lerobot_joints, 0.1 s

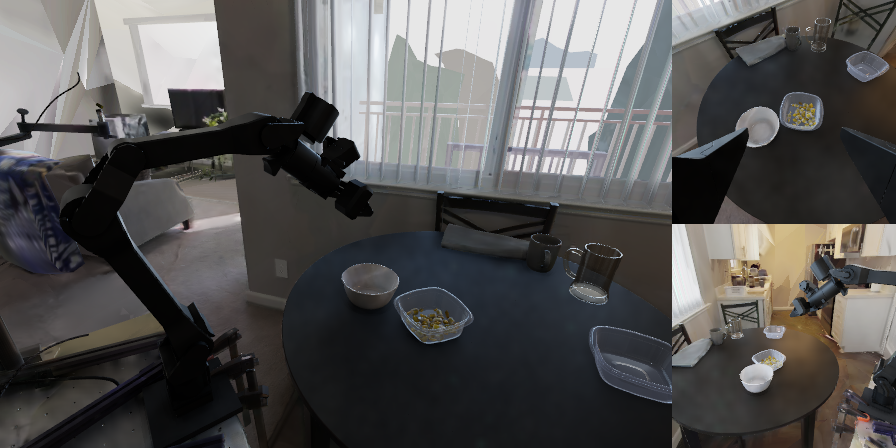R joints 1 71 75 -43 0 5, 361 3 374, 77 0 -64, -5 -100 -6, 86. Camera -36 -511 617, 52 75 -41, 83 -56 0
{"j1.pos": 0.6, "j2.pos": 71.3, "j3.pos": 75.0, "j4.pos": -43.3, "j5.pos": 0.5, "j6.pos": 4.9, "grip.pos": 100}

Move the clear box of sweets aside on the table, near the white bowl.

{"j1.pos": 0.3, "j2.pos": 75.2, "j3.pos": 75.1, "j4.pos": -40.9, "j5.pos": 0.5, "j6.pos": 12.8, "grip.pos": 100}
